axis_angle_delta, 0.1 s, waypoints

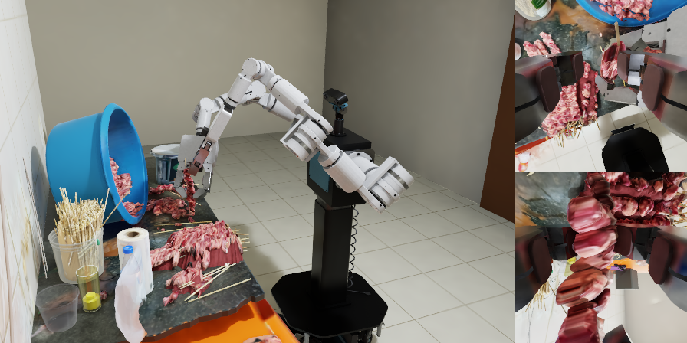R 677 105 922, 28 65 -70, -92 40 -1, 16. L 660 108 1050, 49 -14 -86, -30 -96 -1, 57. Base. Head 0 26. Camera 883 1755 1640, -26 -90 -34, -96 28 0

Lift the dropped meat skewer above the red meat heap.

right position: -0.1 0.0 0.0; rotation: 0.13 -0.85 0.52 0.4; gripper: 1.8
left position: -0.3 0.2 -0.1; rotation: 0.06 0.07 1.00 0.3; gripper: 7.1
base: 0.0 0.0 0.0
